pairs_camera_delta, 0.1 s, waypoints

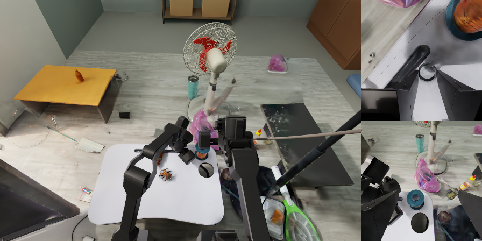R 153 54 717, -3 -20 98, 100 0 3, 86. L 1 168 960, 16 51 84, 65 59 -48, 22. Camera 878, 1 -63 -77

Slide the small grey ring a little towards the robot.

R: position x=+0 y=+0 z=+0 | L: position x=+1 y=+6 z=-4 rotation rx=+0.4 ry=-0.4 rz=-0.1 grip=-22
